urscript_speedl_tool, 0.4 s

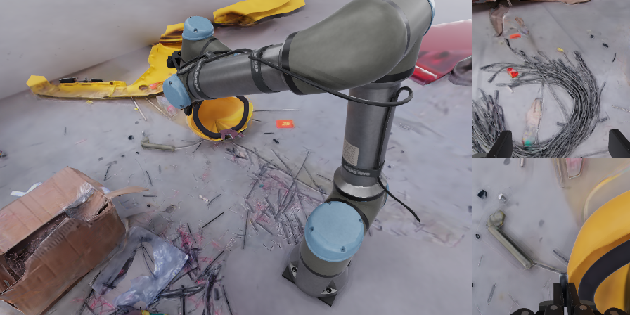R -170 631 802, -23 96 17, 83 10 55, 7. L -565 360 -133, -43 86 28, 57 2 82, 87. Camera 795, -1 73 68, 100 1 0

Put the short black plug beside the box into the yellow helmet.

speedl(in_tool([-0.070, 0.237, -0.148, -0.07, 0.36, 0.03]), a=5) # right
rq_move(255) # right
speedl(in_tool([0.000, 0.000, 0.000, 0.00, 0.00, 0.00]), a=5) # left
rq_move(1) # left
